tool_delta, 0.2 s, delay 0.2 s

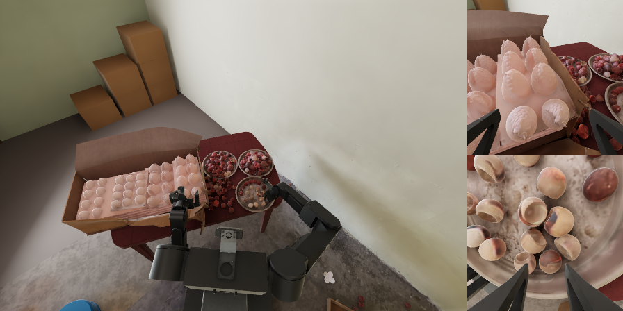R 237 1161 577, -30 95 8, 81 21 55, 41. L -232 920 493, 5 36 93, 100 -1 -5, 99. Camera 1204, 1 78 63, 100 -1 0

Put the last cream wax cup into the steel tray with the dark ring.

R505501484500500500502
